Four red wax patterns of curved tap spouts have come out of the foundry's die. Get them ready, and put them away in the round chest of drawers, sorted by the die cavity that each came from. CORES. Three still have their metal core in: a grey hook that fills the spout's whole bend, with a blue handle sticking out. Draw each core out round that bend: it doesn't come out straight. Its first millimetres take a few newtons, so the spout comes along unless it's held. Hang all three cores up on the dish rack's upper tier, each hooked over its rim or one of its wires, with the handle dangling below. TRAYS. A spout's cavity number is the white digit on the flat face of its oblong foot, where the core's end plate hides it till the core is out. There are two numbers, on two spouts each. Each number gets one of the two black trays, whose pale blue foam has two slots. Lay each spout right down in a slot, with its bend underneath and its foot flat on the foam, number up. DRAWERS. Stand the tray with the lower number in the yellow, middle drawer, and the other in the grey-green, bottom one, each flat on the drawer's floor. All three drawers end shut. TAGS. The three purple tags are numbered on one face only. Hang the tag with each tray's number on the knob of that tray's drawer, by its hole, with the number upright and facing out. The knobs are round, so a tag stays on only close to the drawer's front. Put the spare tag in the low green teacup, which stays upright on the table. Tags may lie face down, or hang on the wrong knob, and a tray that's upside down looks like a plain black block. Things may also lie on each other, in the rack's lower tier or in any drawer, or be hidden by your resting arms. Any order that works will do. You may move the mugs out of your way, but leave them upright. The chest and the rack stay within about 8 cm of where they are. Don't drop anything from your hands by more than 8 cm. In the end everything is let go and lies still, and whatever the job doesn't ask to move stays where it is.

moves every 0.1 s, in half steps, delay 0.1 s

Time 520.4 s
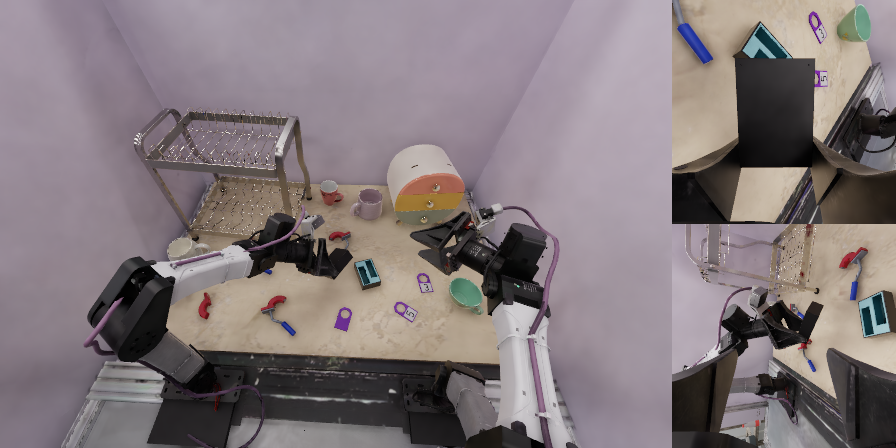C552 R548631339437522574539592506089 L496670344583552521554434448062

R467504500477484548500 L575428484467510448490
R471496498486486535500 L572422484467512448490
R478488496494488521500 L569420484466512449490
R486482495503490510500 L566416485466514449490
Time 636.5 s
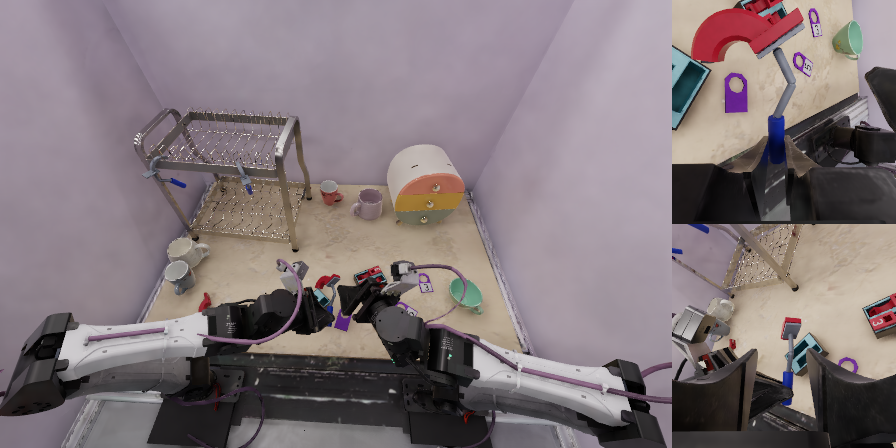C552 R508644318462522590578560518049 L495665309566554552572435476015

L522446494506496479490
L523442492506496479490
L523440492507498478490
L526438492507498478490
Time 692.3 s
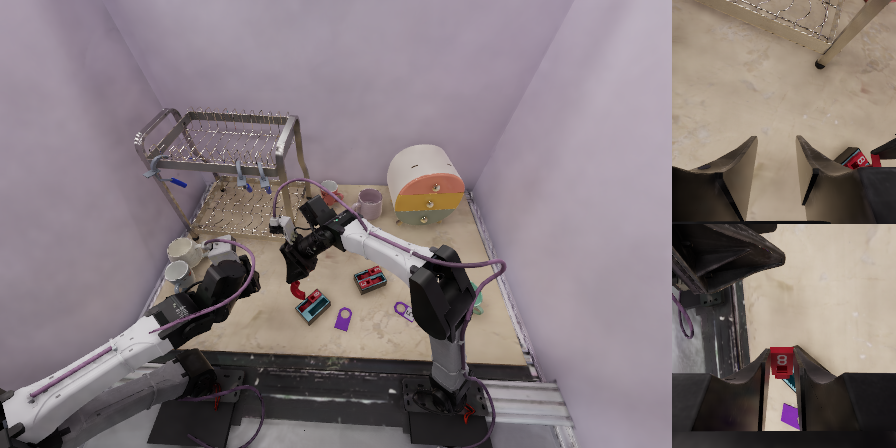C552 R466664334424562481510540591022 L436665339496555583598484515038

R506532485520472473490 L472476567487534518500
R509534484522472471490 L471472568488536516500
R510534487520474473490 L472468564493532512500
R513536482522470471490 L469468564496532512500
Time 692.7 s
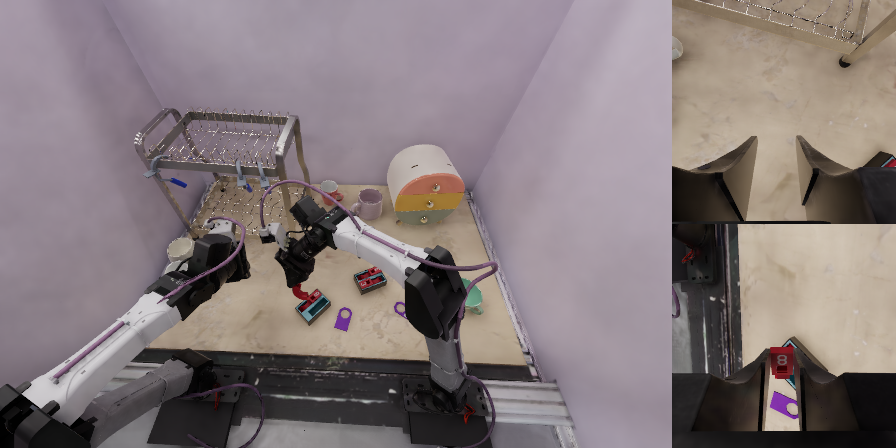C552 R466665331432570478501531595022 L428665349497565576600496508038

R516536482524466471490 L466472565496534512500
R517536480527462468490 L477472550501526508500
R520536477530458467490 L494472535505520504500
R522536477531456466490 L511474518508518499500
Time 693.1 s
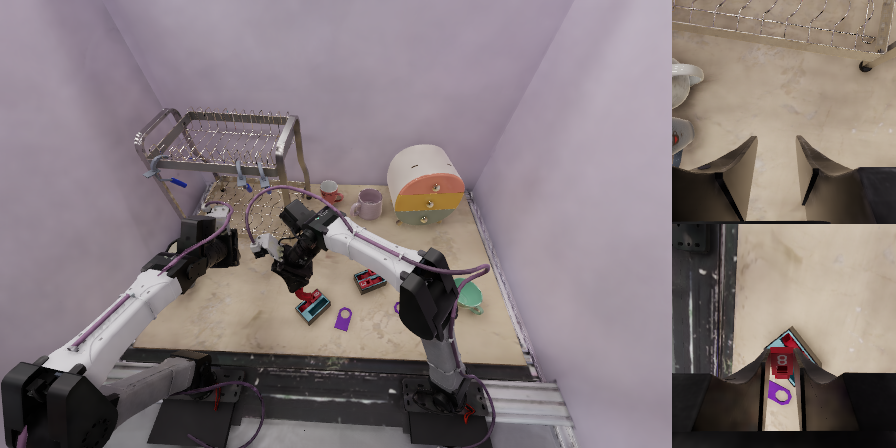C552 R467666328441577476489522597022 L422665355498569573600501501038

R526536479531456466490 L514472515510512497500
R528536483529456464490 L511472516510508497500
R528536483529456464490 L511472516510506497500
R529536484529456464490 L509474514510504497500
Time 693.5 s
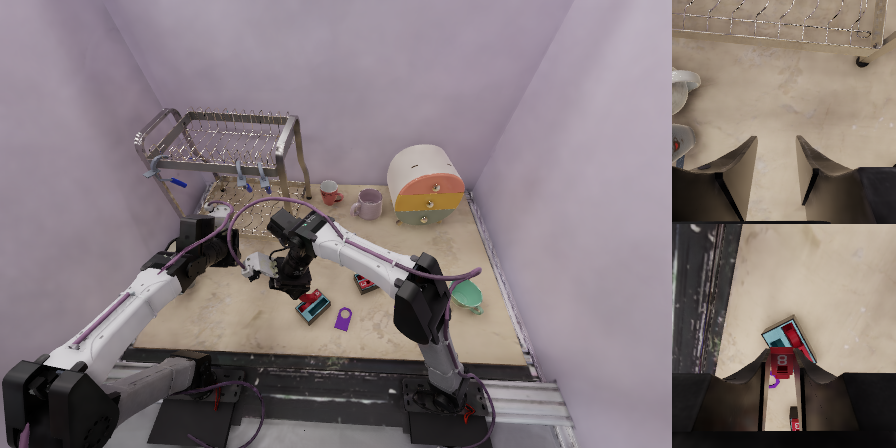C552 R469668323455586476470511595022 L423665355502569573600502496038

R530536483531456466490 L506480512507504498500
R531536486531454466490 L502488507
R528538489530454467490 L500494503
R531538488528456466490
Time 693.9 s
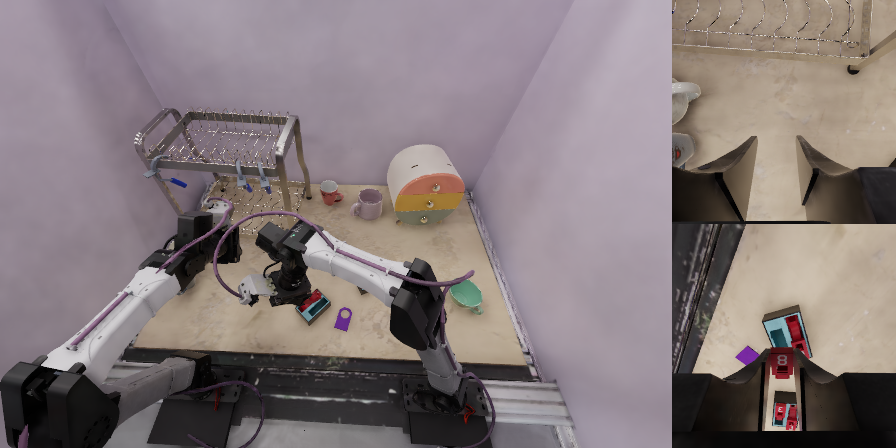C552 R470670319470593480451503587022 L424662357504566575600501494038

R533540490525460466490
R533540492522466467490
R534536495520470470490
R527534500515478474490
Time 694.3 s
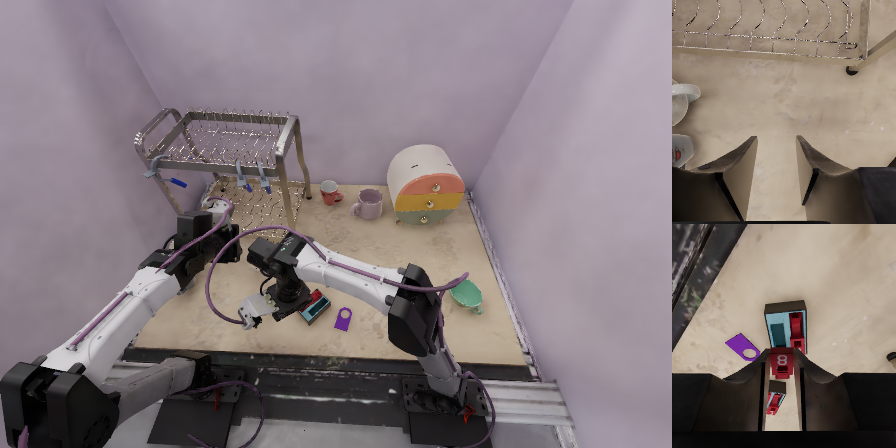C552 R472672317481597486436499577022 L424661357505566575600501493038

R524532501512484477490
R520534503509490482490
R519540502506492482490
R516544499506494485490
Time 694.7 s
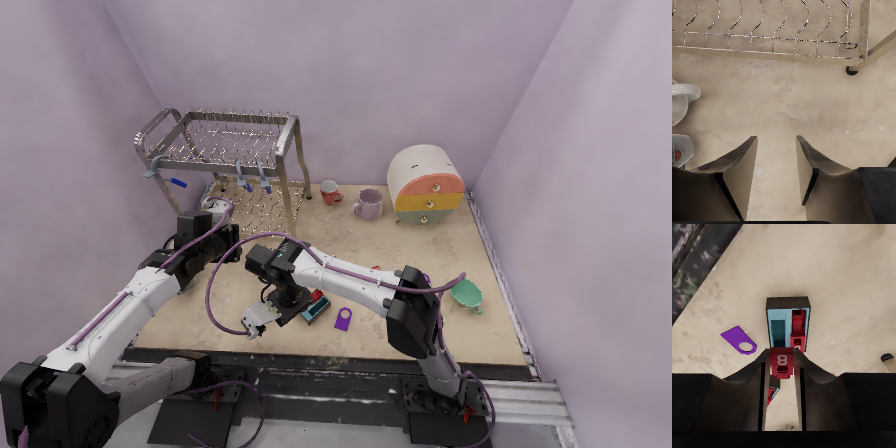C552 R474675316488599488430500572022 L424661357505566575600501493038

R506542502506496489490
R503544502507498490490
R501540506506498492490
R501536506506498492490
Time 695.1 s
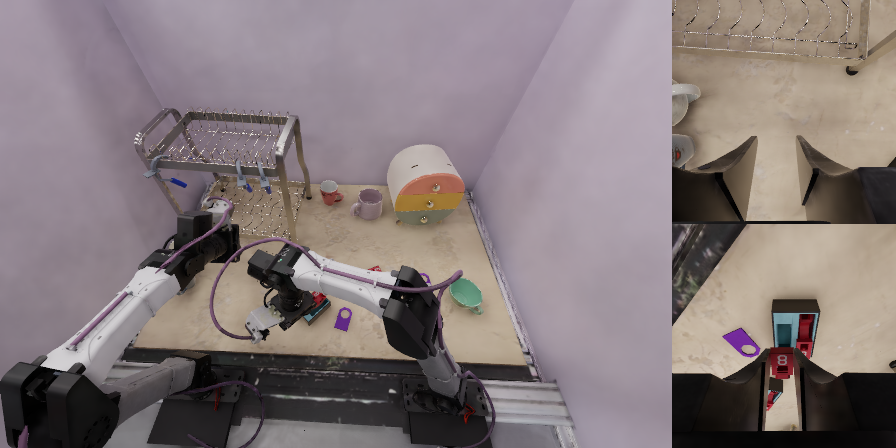C552 R475678316489599488430501571022 L424661357505566575600501493038

R501536506506498492490
R504538505506498492490
R505542504504498491490
R505536504504498491490
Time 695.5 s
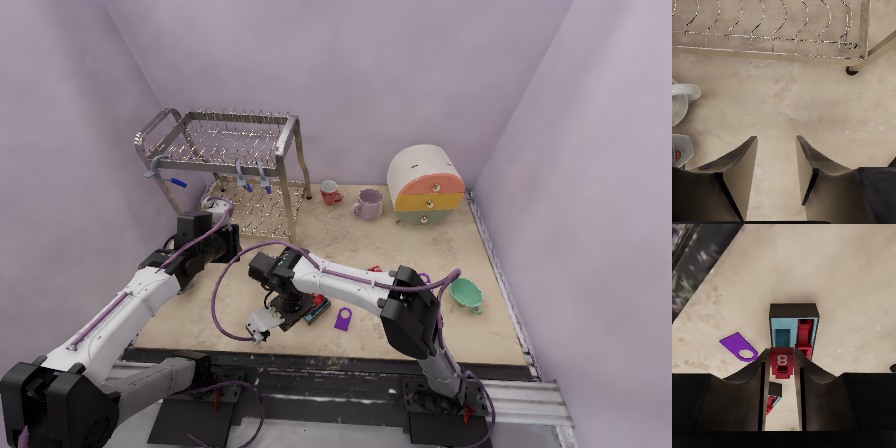C552 R475681316489599489430500571022 L424661357505566575600501493038

R502528504506498492490
R504524505506498492490
R505524504504498491490
R506522502504498491490
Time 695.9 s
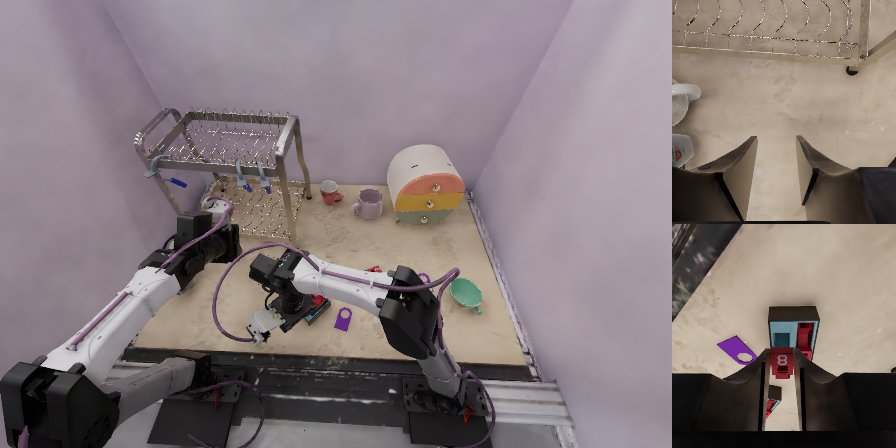C552 R475682316488599489430500571022 L424661357504566575600501493038

R505520504504498491490
R506520502504498491490
R506520502502498491490
R504512501502500494490
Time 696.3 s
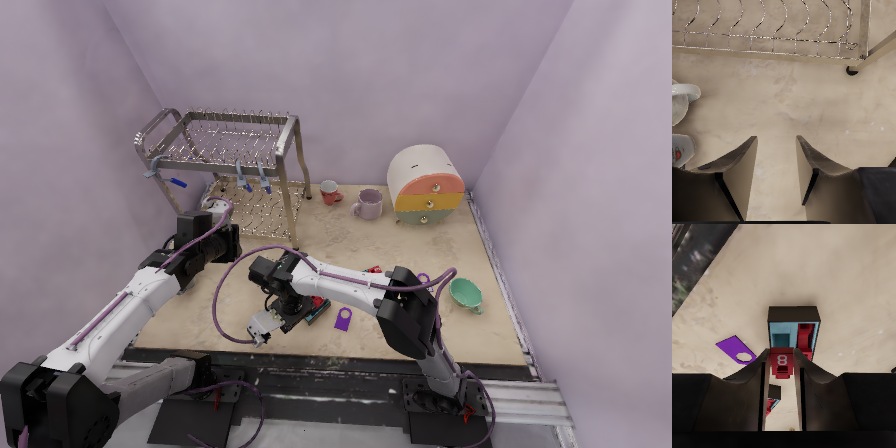C552 R475684316491599491429500571022 L424661357504566575600501493038

R503504502
hold
hold
hold
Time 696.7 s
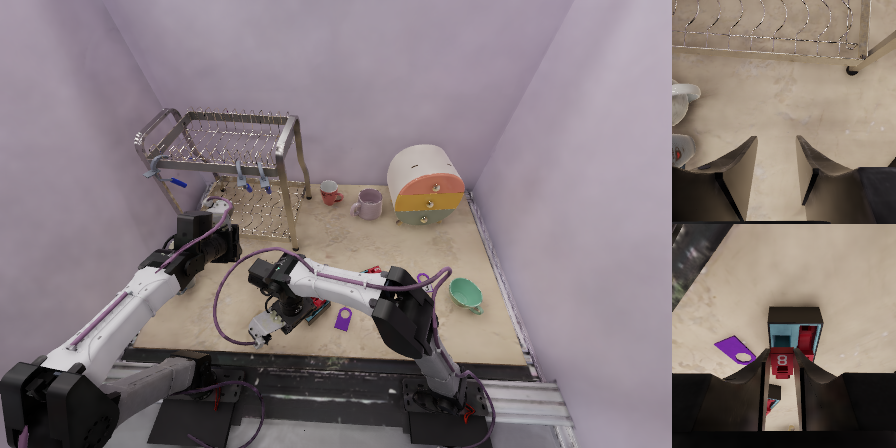C552 R475685317493599491429501570022 L424661357504566575600501493038

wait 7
R498502499
R496508499
R494512498500502500490
R494516498
R494522498
R496528499
R497532500
R497532500
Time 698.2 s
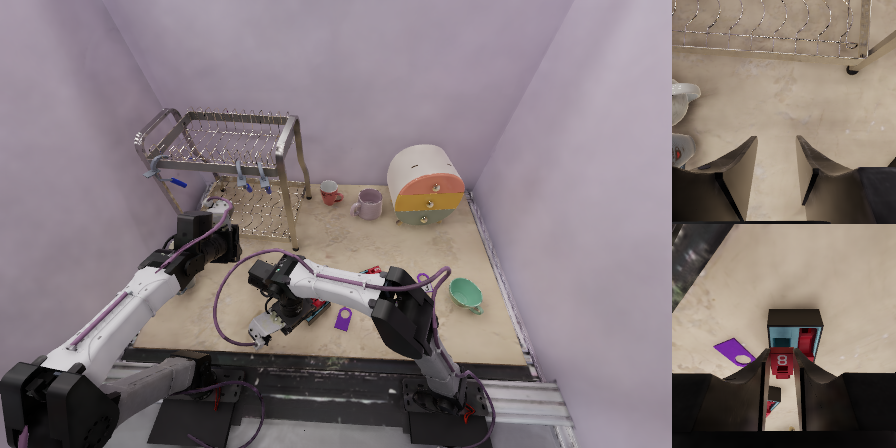C552 R475686316493599492429501570022 L424661357504566575600501493038

R496528502
R496528502
R496530502
R499532502
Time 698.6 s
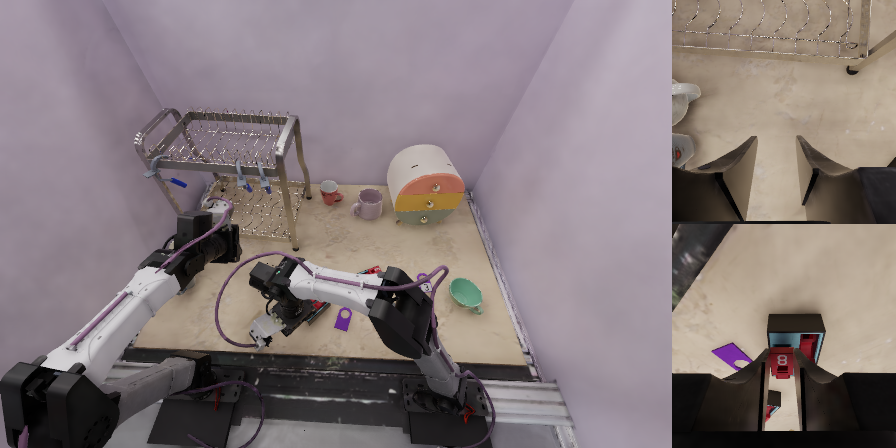C552 R475688316493599492429501570022 L424661357504566575600501493038

R499532502
R499530504
R500528507501504498490
R500524507
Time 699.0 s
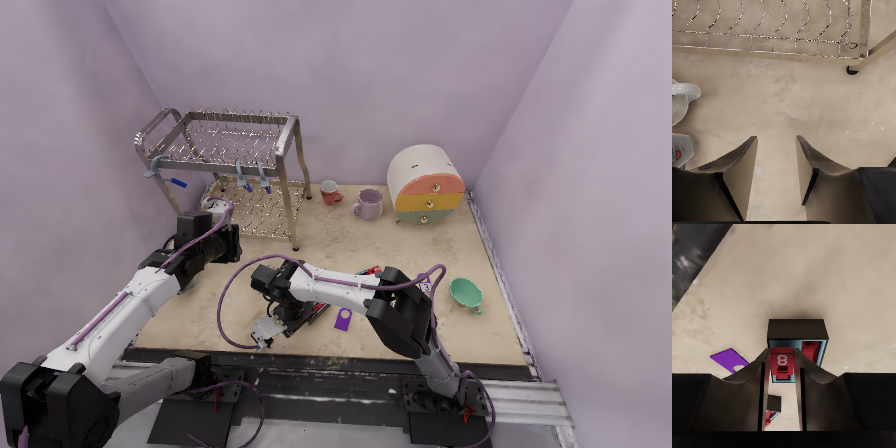C552 R475691316493599492429501570022 L424661357504566575600501493038

R500520507
R501518506
R501516506
R502514507
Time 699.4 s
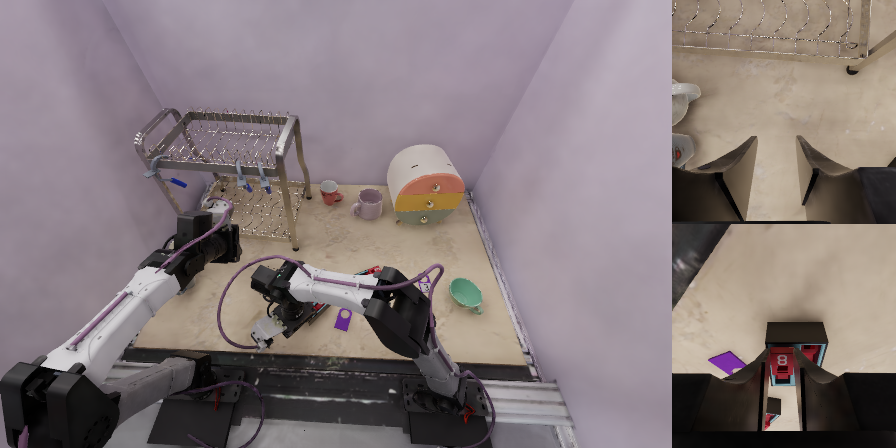C552 R475692316493599492429501571022 L424661357504566575600501493038

R502514507
R502512504
R502508504
R502508504
R502508504
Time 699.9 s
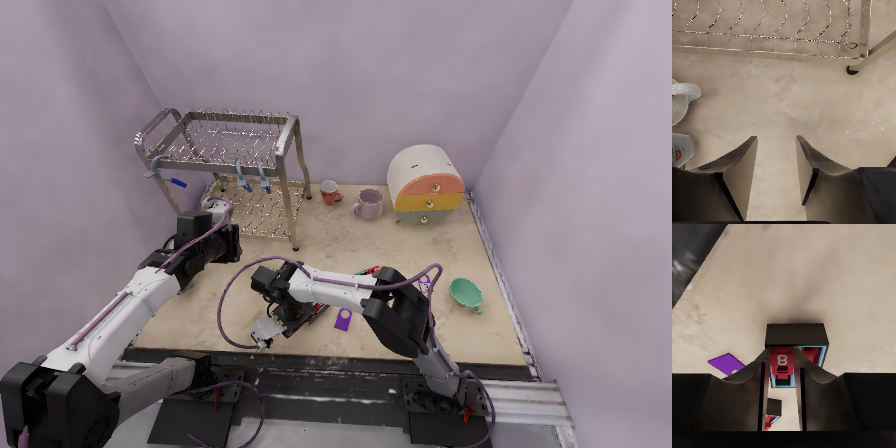C552 R475693316493599492430501571022 L424661357504566575600501493038

R502508501
R500500500
hold
R500498500
R500496500
R500494500
R501492498
R501490498
R501488498
R501488498
R501490498500500500514
R503490500500500500512
R502490501500500500510
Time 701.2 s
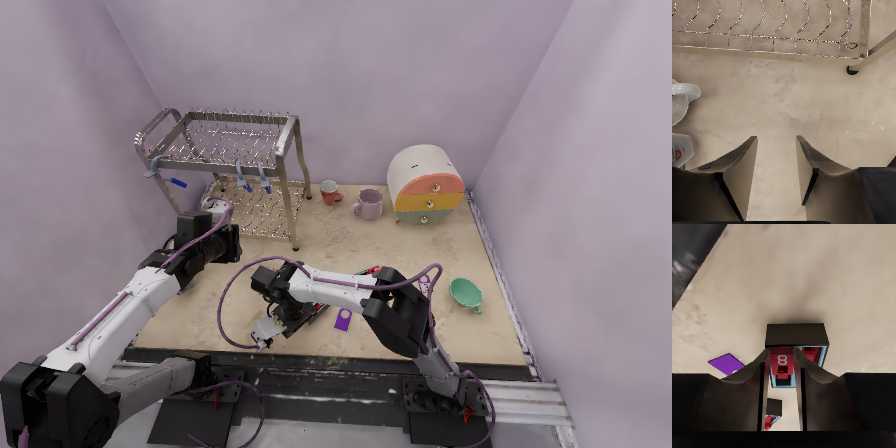C552 R475693316493599492430501572033 L424661357504566575600501493038

R499490502
R500490500
R498490499
R500472500
R500452500
R501432508500504503500
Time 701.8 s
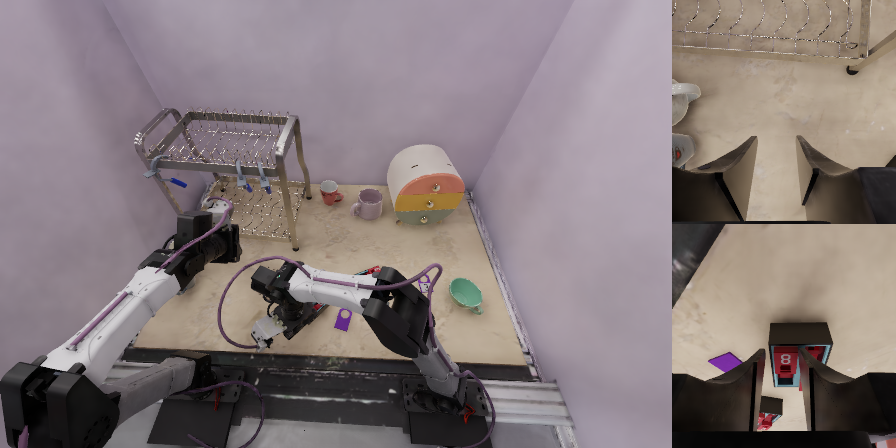C552 R475693317494600492430501572033 L424661357504566575600501493038

R502416517501506506500
R518424539503518510500
R534432558503528512500
R545444574502538517506
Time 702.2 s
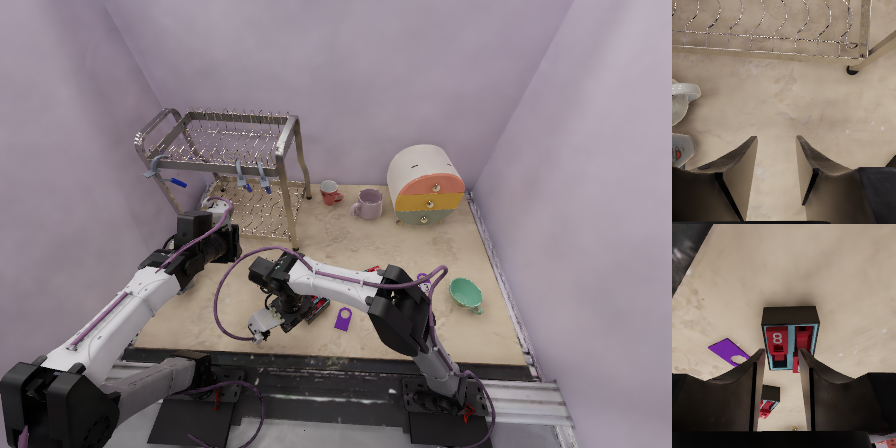C552 R475686320492599493433500574033 L424661357504566575600501493038

R546448579504542521506
R532456557504534521500
R529466552505532524500
R525470554506534525500
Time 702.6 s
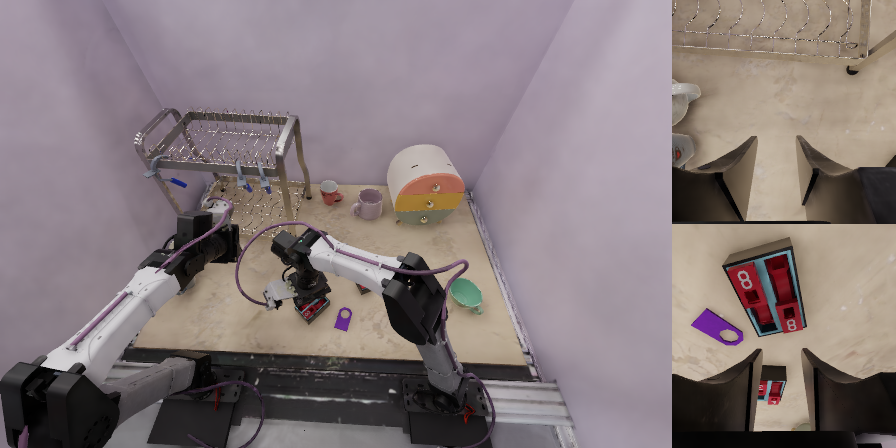C552 R485683333488599497450496586039 L424661357504566575600501493038

R516470545505528524500
R520468557507534528500
R523468562510536530500
R517470548510530527500
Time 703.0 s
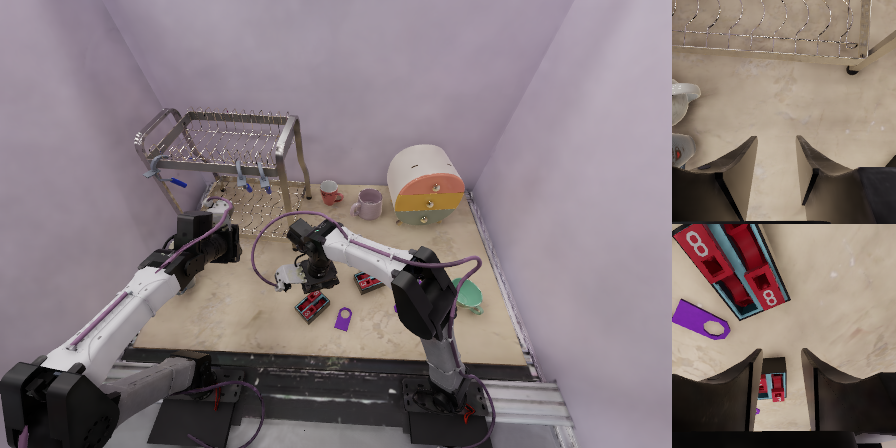C552 R491683341482598501465493593039 L424661357504566575600501493038

R520468553511532528500
R522468561512534531500
R514470548511528528500
R522470554513532530500
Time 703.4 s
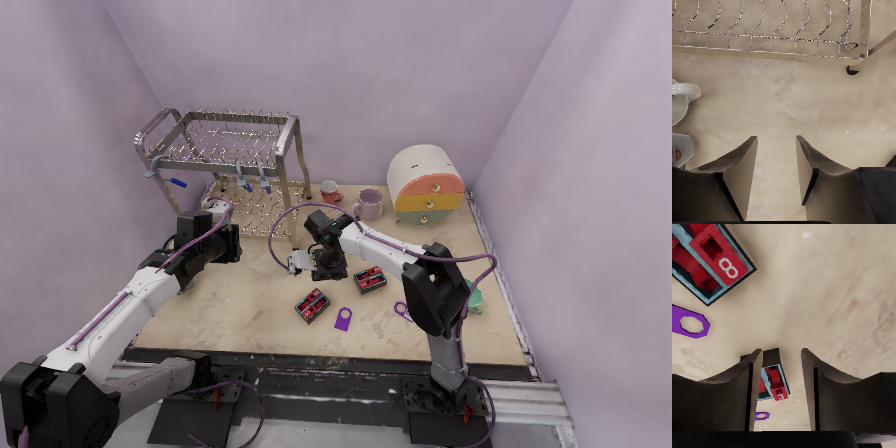C552 R499684351476597508484488598039 L424661357504566575600501493038

R526470559516534532500
R514468545514526528500
R522468551516530532500
R528468559519534534500
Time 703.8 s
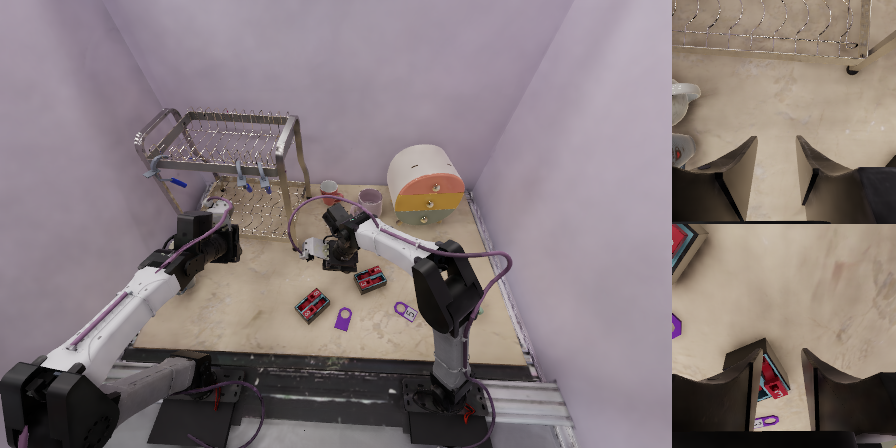C552 R505685357472595515499484599039 L424661357504566575600501493038

R518468543517526530500
R526466549519530532500
R530462557522532534500
R518464543520524530500
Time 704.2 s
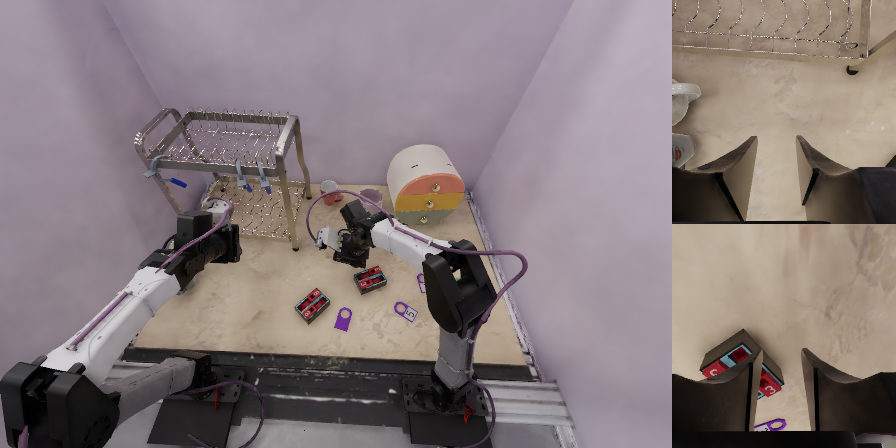C552 R513687362468592523517481597039 L424661357504566575600501493038

R532464547523528532500
R536462552526530535500
R523462540522522531500
R532456547526526532500
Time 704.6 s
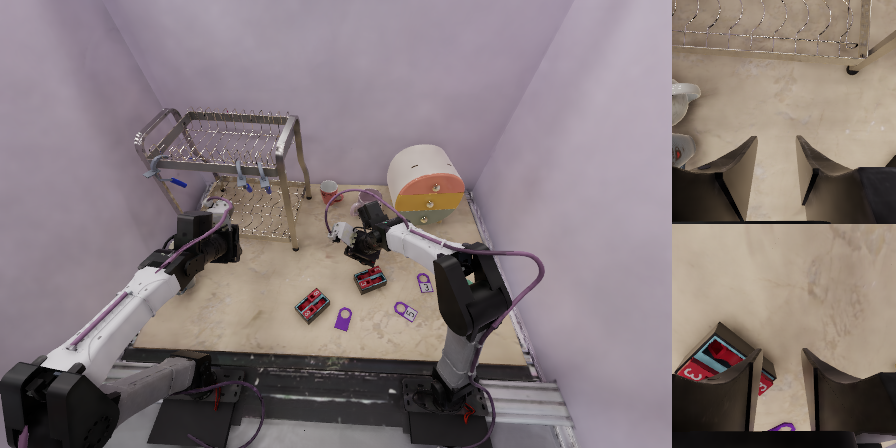C552 R522688366465588532533479592039 L424661357504566575600501493038

R538454553529528534500
R526458539526522529500
R538456543527526530500
R543452550532528531500
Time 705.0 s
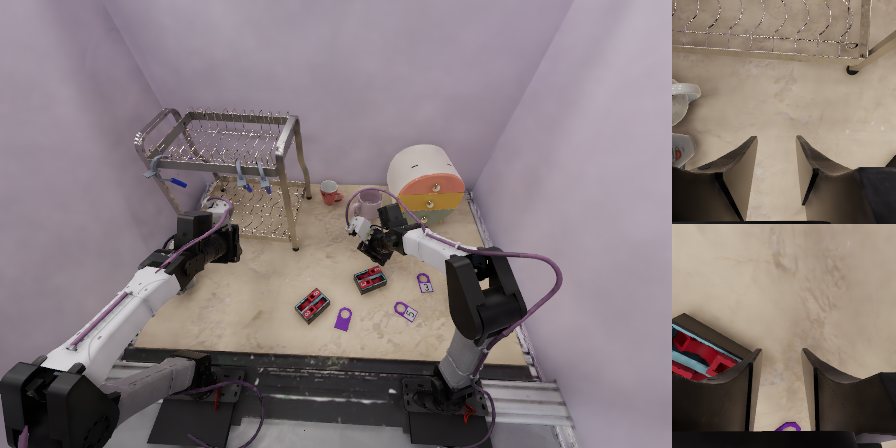C552 R532689370464583542549478584039 L424661357504566575600501493038

R528454539528522529500
R540452543531526528500
R544446548534528531500
R557448548538532533500
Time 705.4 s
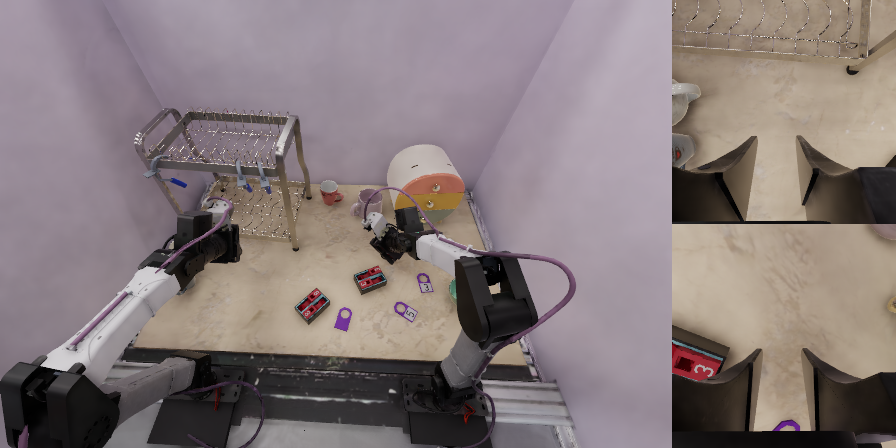C552 R542690373464576554565478573039 L424661357504566575600501493038

R569446552540538533500
R571440558543538532500
R563436562546538532500
R562432567548538533500
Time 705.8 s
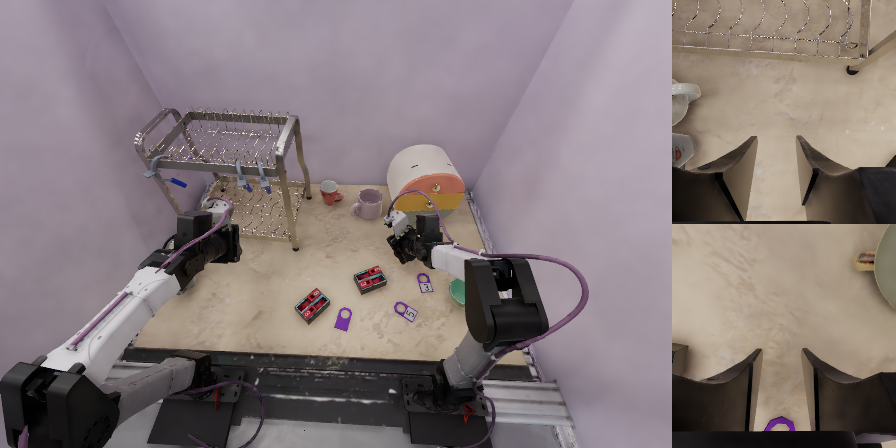C552 R554691376470568566580480557039 L424661357504566575600501493038

R561432568546538532500
R563436572546538532500
R563444572544536531500
R541458556535524524500
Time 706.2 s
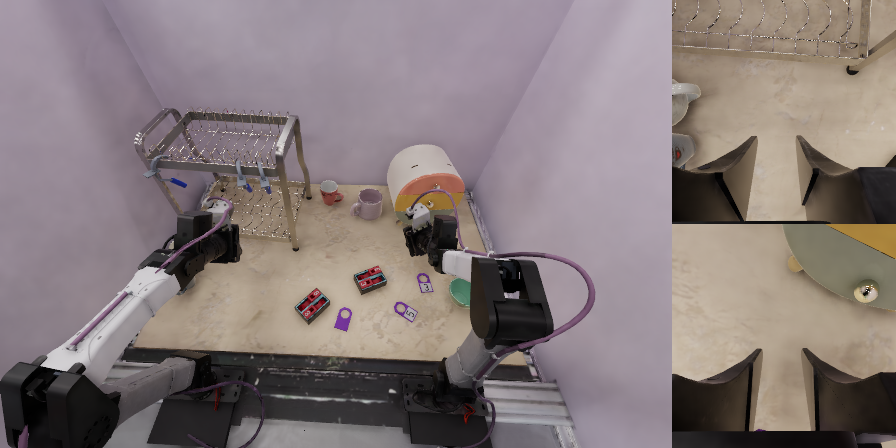C552 R566686383478554581592484535039 L424661357504566575600501493038

R536464549532522521500
R532460547530522520500
R536460549531522518500
R530464540525518514500
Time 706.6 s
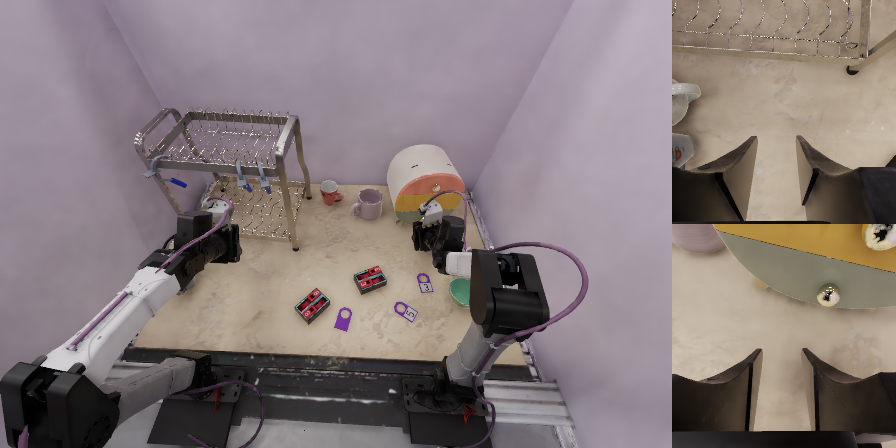C552 R572686388483545588597491523039 L424661357504566575600501493038

R531460538524516511500
R527456538526514509500
R527454538527514508500
R527456538525514506500
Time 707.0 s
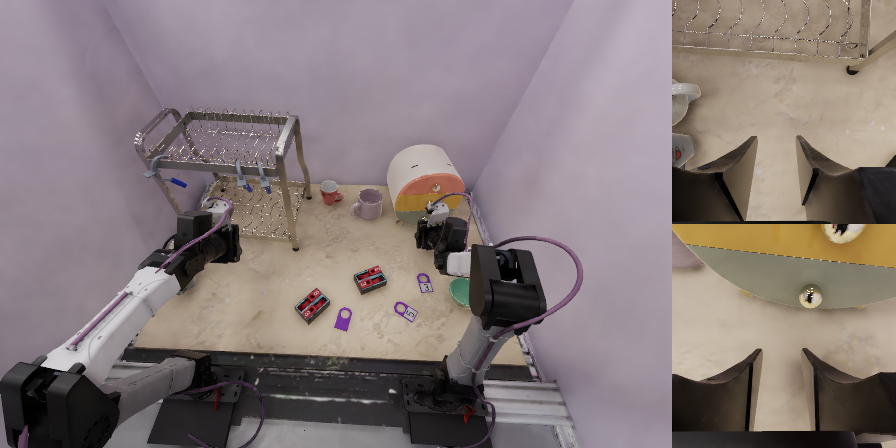C552 R575687390487541590599497515039 L424661357504566575600501493038

R525454536525514506500
R524454535524512505500
R525452536524512505500
R524452535524510505500
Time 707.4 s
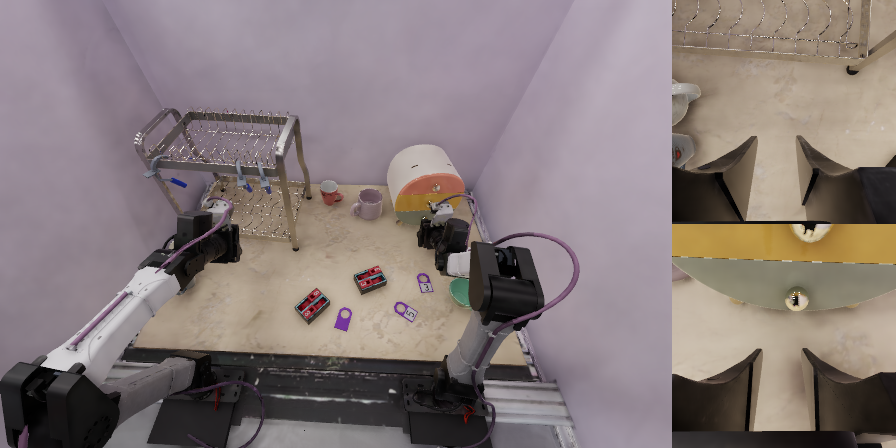C552 R578688391491538592600500510039 L424661357504566575600501493038

R518450533523508502500
R513448532523506500500
R509446532521504498500
R508448529520502497500
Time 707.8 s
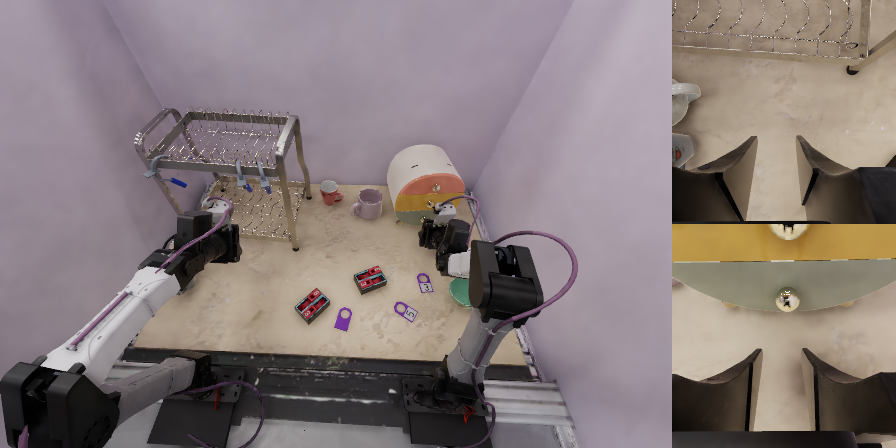C552 R579688392493537593600502507039 L424661357504566575600501493038

R508450529520502497500
R508454526518502496500
R504466518514502498500
R504482508508502499500
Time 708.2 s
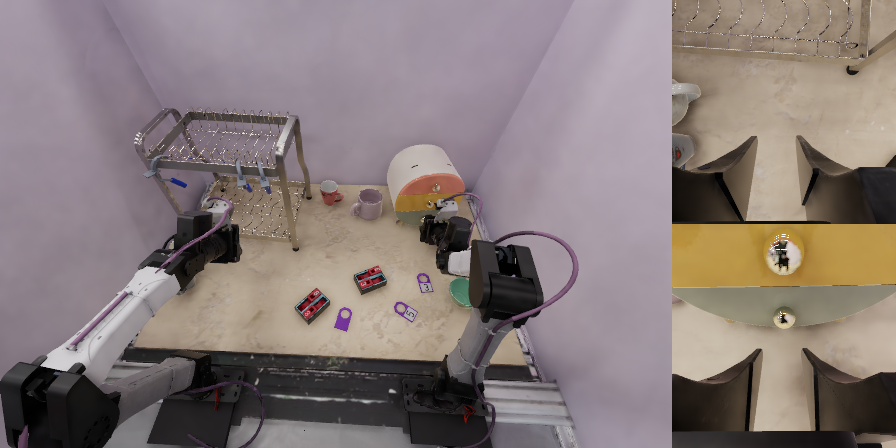C552 R580683395494530595600501506039 L424661357504566575600501493038

R500492503
hold
hold
R500504497
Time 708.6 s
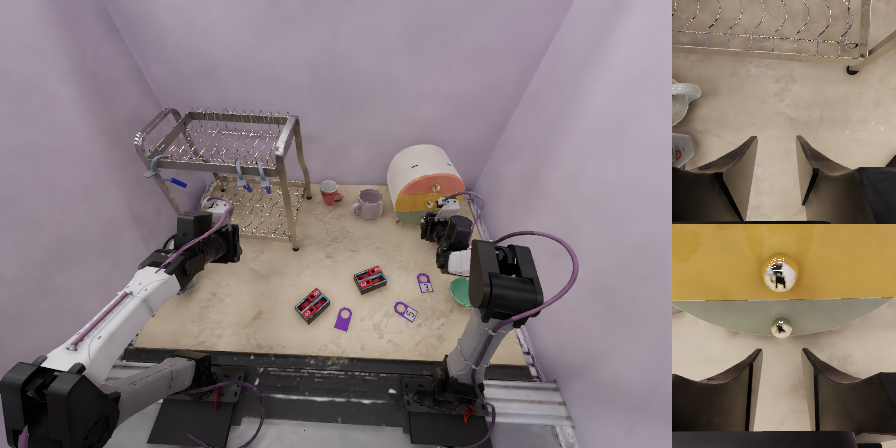C552 R581681396495528596600501505039 L424661357504566575600501493038

R500504497
R500504497
R500504497
R500504497
R500504497
R500504497
R500504497
R500504497
R497504498
R498504499
R500504497
R500504497
R500504497
R492512507494496501500
R490520517494496501500
R484524525494494501500
R483522532494494501500
R482516531496494499500
R482508531
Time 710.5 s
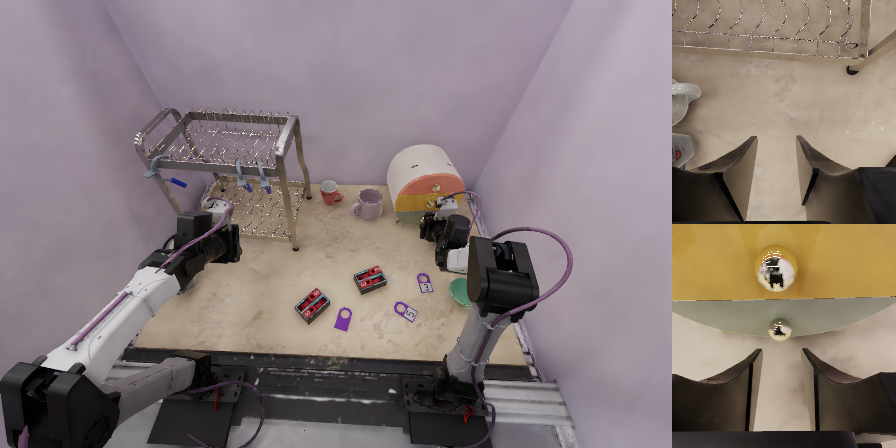C552 R581685399494530595600501505039 L424661357504566575600501493038

R485504524
R487508520
R490510520
R489508522
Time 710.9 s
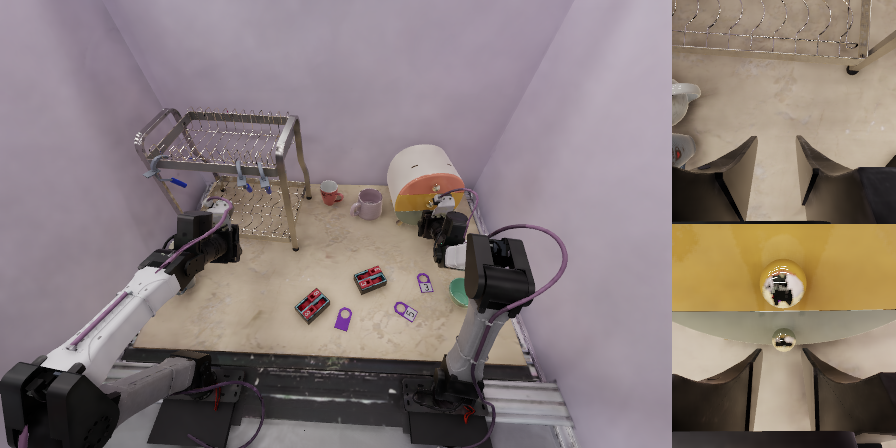C552 R580685402493531595600501506039 L424661357504566575600501493038

R493504522501498498500
R497500520
R498498519503500500500
R498496516
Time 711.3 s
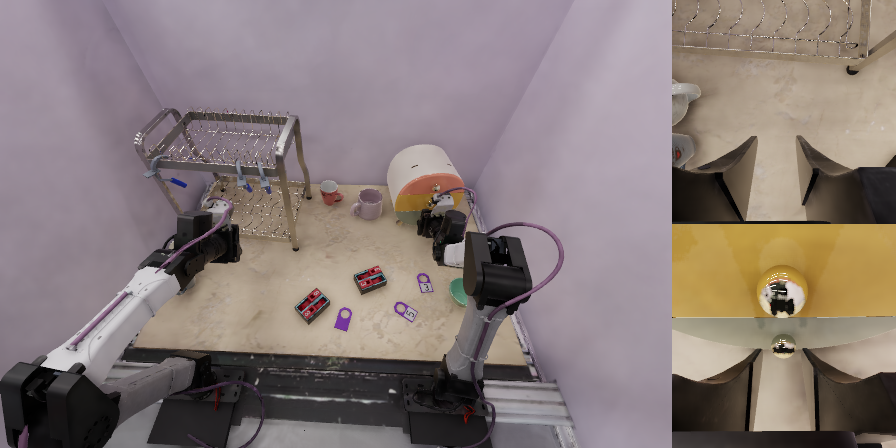C552 R580686403493530595600501507039 L424661357504566575600501493038

R499498512
R497498510
R497498510
R497496510
R497496510
R497496508
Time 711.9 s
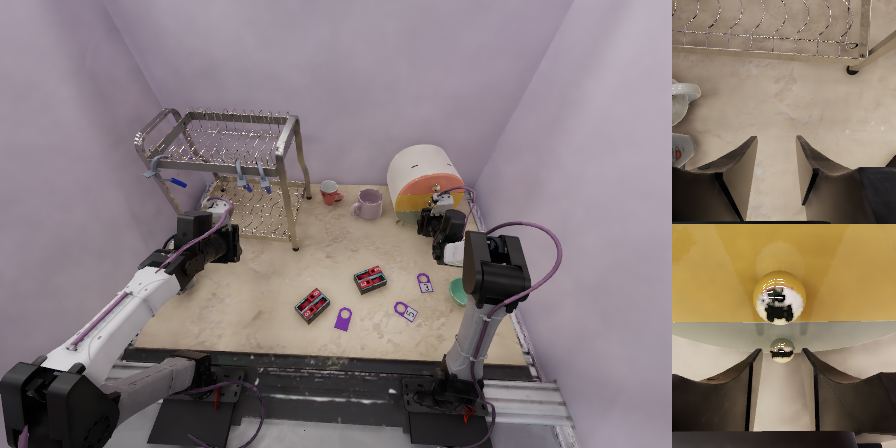C552 R580686404493530595600501507039 L424661357504566575600501493038

R495496504
R496498502
hold
hold
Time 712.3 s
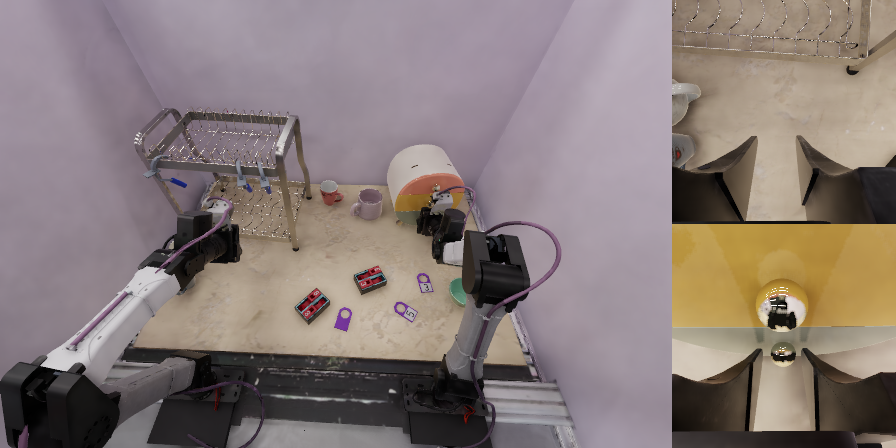C552 R580686405493530595600501507039 L424661357504566575600501493038

hold
hold
R500498500501500498478
R500498500501500498478
R500498500501500498484
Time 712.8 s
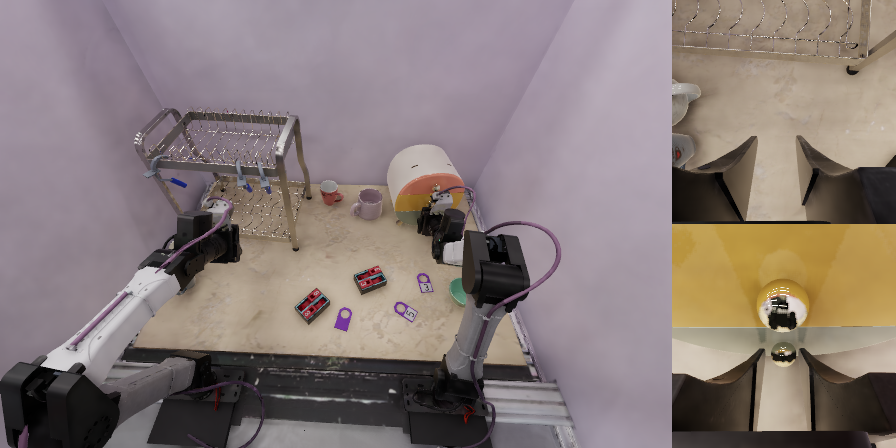C552 R580686405494530595600501506029 L424661357504566575600501493038

R498498499500498500494
R497498500500498500494
R497498500500498500494
R498498499500498500504
hold
R500500490
R500500480
R504500461
R506502442500502500500
R508500419
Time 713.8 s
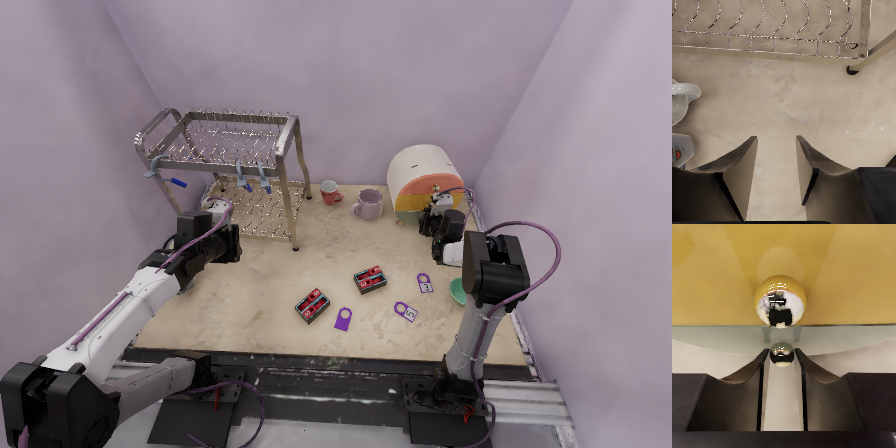C552 R580686404494529596600501506024 L424661357504566575600501493038

R508500406
R509500402
R507500400
R505500406
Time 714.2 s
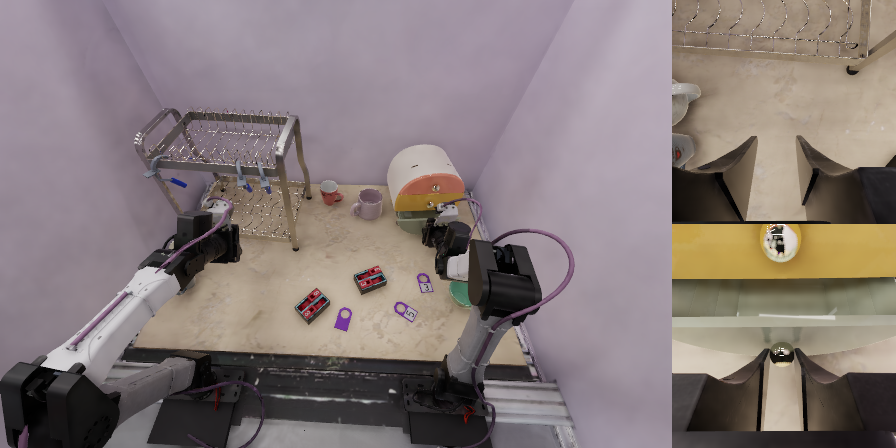C552 R580685392495529596600501505024 L424661357504566575600501493038

R505500416
R504502431
R504502441
R504502448
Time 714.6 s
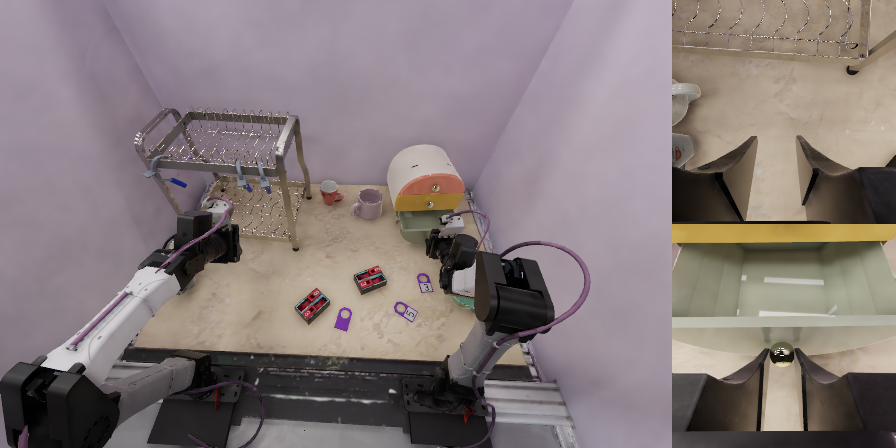C552 R581685381495529596600501505024 L424661357504566575600501493038

R505502454
R503502460
R504502468
R503502470
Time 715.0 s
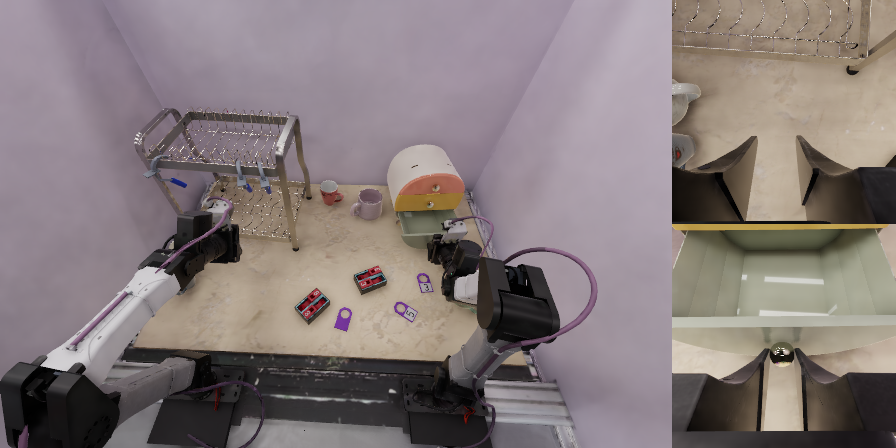C552 R581685377495529596600501505024 L424661357504566575600501493038

R502502467
R502502464
R503502462
R503502470
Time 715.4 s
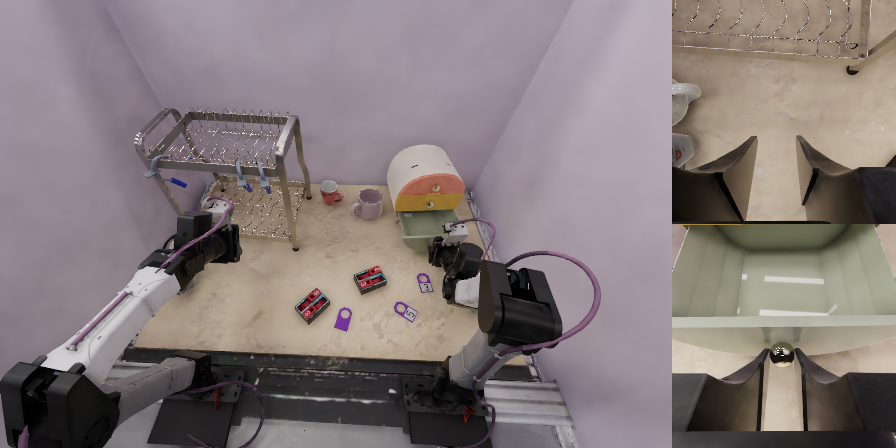C552 R581685374495529596600501505024 L424661357504566575600501493038

R501502476
R502502481
R502502481
R502502481
R502502481
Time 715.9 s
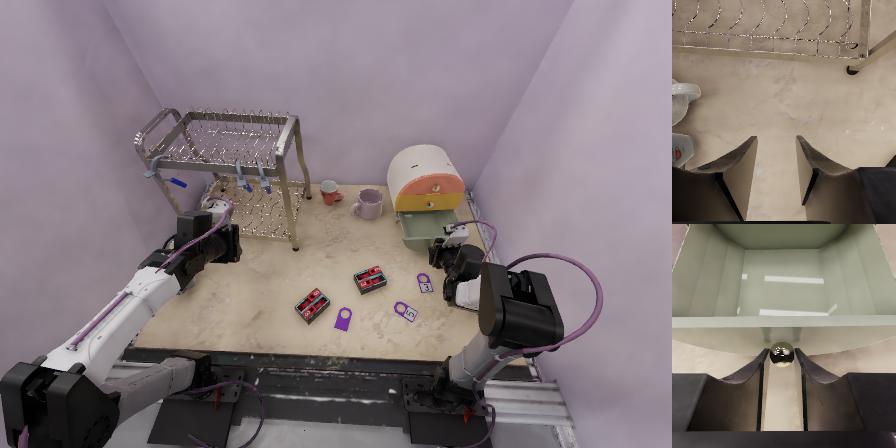C552 R581685373495529596600501505024 L424661357504566575600501493038

R502502484
R500502490
R500502497
hold
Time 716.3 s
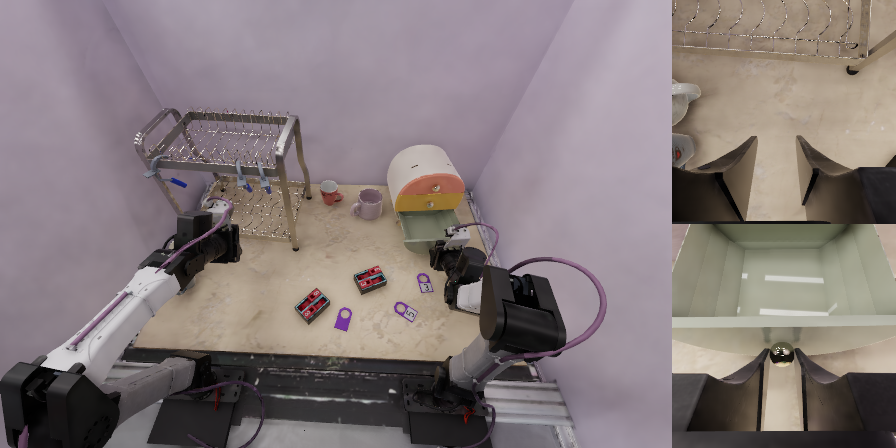C552 R582685371494529596600501506024 L424661357504566575600501493038

hold
hold
R500502500498500499517
R500502500498500499517
R500502500498500499514
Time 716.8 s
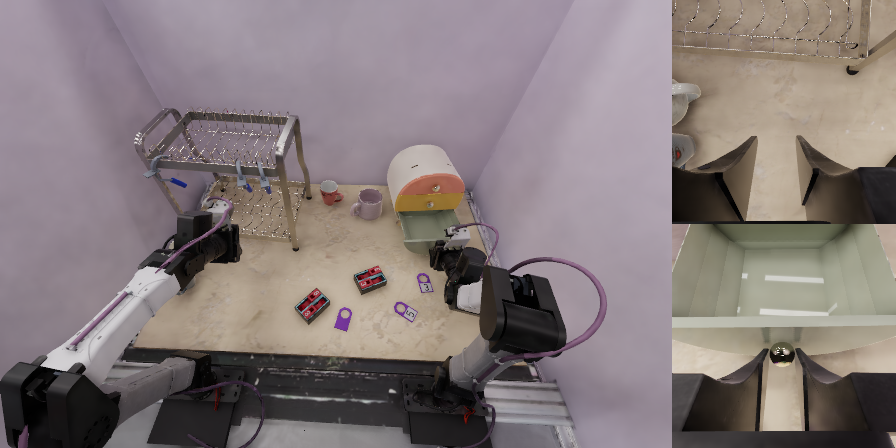C552 R582685371494529596600501506032 L424661357504566575600501493038

hold
hold
hold
hold
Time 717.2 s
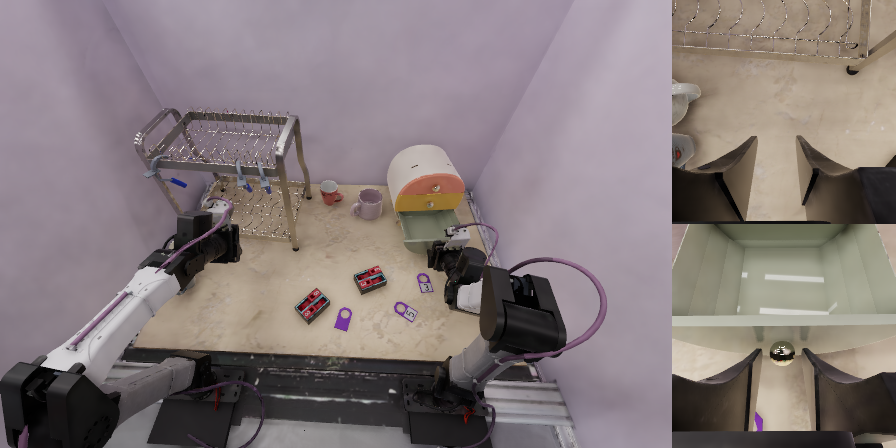C552 R582685371494530595600501506040 L424661357504566575600501493038

hold
hold
R501490478
R502484457500498500500
